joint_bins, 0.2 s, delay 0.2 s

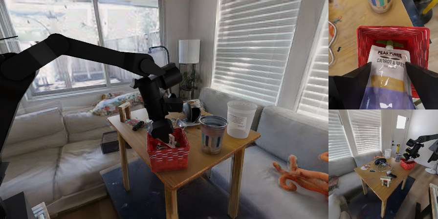R joints -13 120 103 -58 3 22, 452 -114 97, 25 -10 -96, -57 -82 -6, 58. Camera 129 -461 375, 64 68 -37, 72 -69 -2

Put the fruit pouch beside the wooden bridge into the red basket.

128 130 123 135 128 128 152
